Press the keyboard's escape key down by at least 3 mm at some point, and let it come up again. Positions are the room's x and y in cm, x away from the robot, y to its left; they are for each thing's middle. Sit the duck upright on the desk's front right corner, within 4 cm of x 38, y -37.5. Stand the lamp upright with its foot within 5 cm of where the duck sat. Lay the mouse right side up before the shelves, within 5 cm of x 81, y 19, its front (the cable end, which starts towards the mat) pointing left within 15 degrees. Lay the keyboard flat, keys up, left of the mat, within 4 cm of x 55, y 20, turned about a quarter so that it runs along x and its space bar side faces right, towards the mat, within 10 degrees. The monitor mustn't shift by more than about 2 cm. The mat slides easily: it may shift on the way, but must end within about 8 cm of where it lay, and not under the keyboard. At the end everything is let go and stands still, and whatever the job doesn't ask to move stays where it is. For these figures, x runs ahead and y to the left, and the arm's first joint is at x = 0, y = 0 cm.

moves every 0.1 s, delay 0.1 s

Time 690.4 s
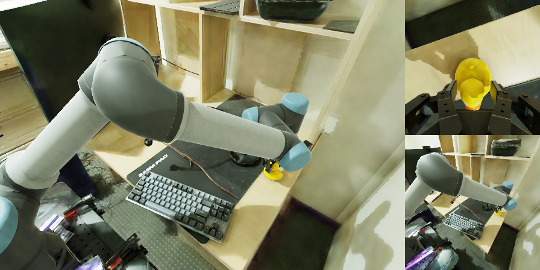C541 R568657380500600500416500446042

R500494501500500500466
R500493501500500500472
R500492501500500500473
R501489502501500499473
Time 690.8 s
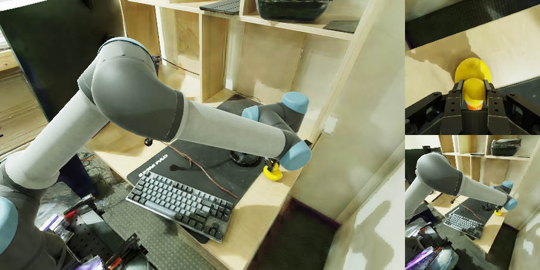C541 R568656380499600499416499447027

R501486502501500499473
R501484501
R501484501
R501487501
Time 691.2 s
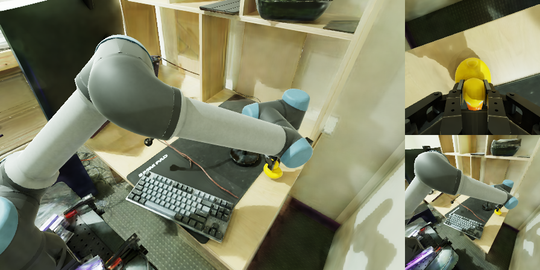C541 R568653380499600500415499447026

R502491501
R501494500
R501495500
R501496500
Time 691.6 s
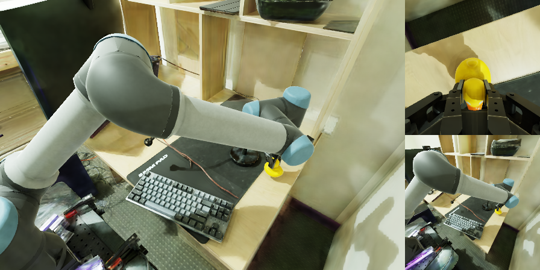C541 R568652380499600500416500447026

R501496501
R501497500
R501497500
hold
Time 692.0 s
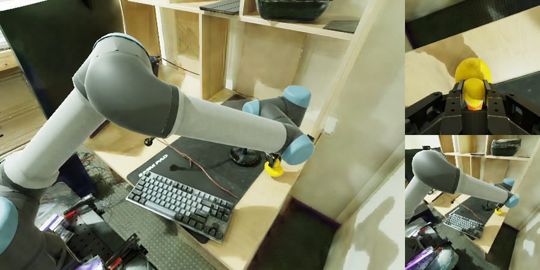C541 R568651380500600500416500447026

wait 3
R499500495
R496499479
R492499457
R485498436
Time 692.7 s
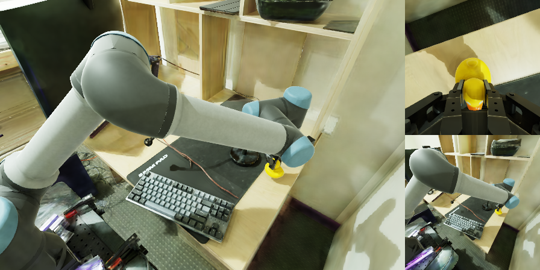C541 R567650374500600500416500446026

R477499421
R467499413
R457500410
R448502414
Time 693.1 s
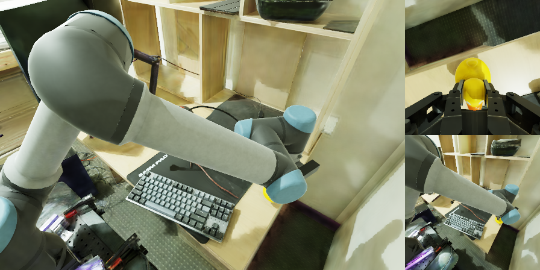C541 R555650344500600500416500447026

R443503422
R442504433
R447504446
R456504461
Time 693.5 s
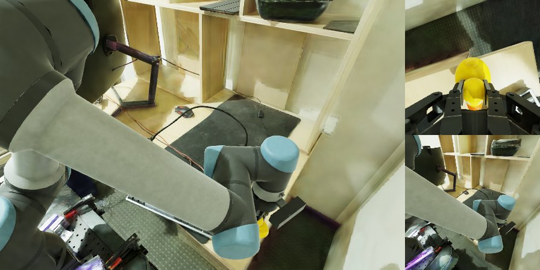C541 R537651321500600500415500447026

R472503477
R487502490
R496502497
R498502500
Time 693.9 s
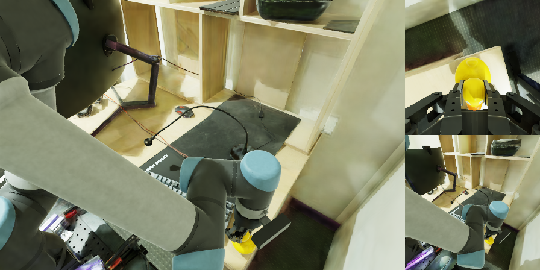C541 R528651313500600500416500447026

R498502500
R499502500
R499502500
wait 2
R499505500
R499509500
R499512500
R500512500
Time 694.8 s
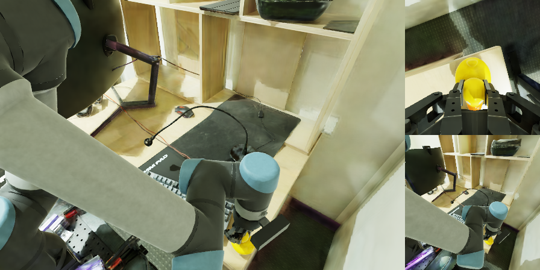C541 R528653313500600500415501447026

R500509500500500501529
R499505500500500501529
R499502500500500500529
R500501500500500500521
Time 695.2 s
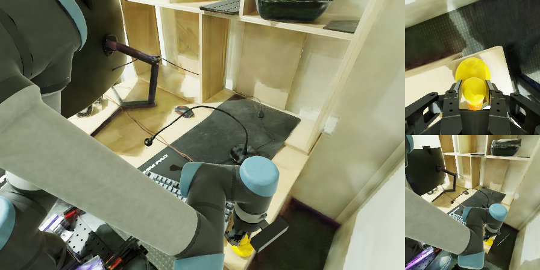C541 R527655313500600500415500447040

R500496500500500500509
R500490500
R500486500499500500507
R501485500499500500507
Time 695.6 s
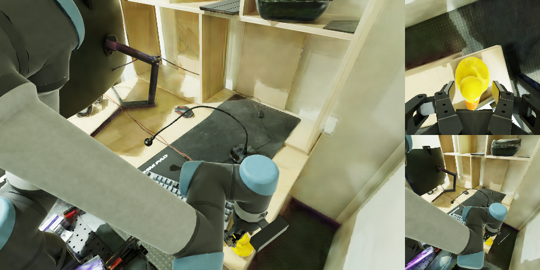C541 R527653313499600500415500447055

R501485500500500499518
R502485500500500499512
R502484500500500499523
R501484500500500500513
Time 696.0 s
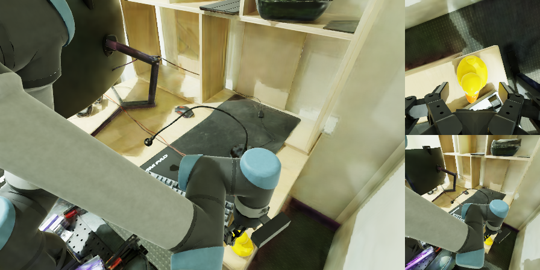C541 R527649313500600500415500447073

R501489500500500500511
R501494500
R502498500
R501498501
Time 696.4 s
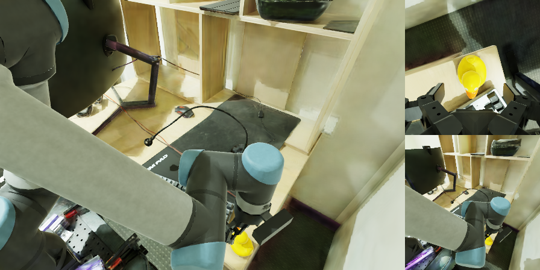C541 R527646313499600500415499447085

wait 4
R504500508502501499500
R515500531507503500500
R527500564515507501500
R535499596521511503500
R534497617525514506500
